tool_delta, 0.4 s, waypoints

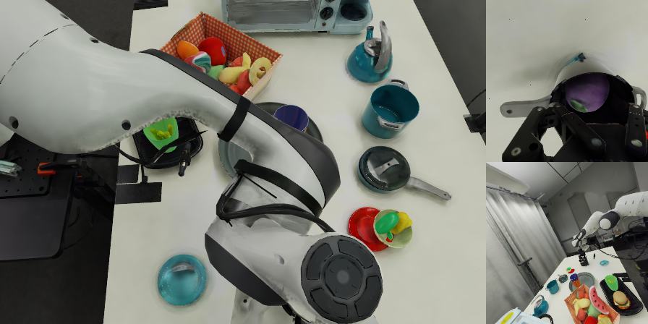R 104 617 62, 7 99 8, 18 -9 98, 70. Camera 692, 0 89 45, 100 0 0

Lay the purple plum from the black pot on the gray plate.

R493500520501499503499
